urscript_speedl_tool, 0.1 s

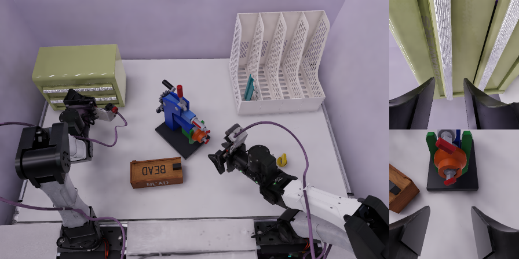R 94 835 413, -66 28 69, 73 1 69, 60. L -405 818 615, -11 9 99, 1 100 -9, 40. Camera 952, 2 86 51, 100 -2 0

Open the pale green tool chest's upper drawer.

speedl(in_tool([0.000, 0.000, 0.000, 0.00, 0.00, 0.00]), a=5) # right
rq_move(75) # right
speedl(in_tool([0.003, 0.003, 0.001, 0.00, 0.00, 0.00]), a=5) # left
rq_move(137) # left
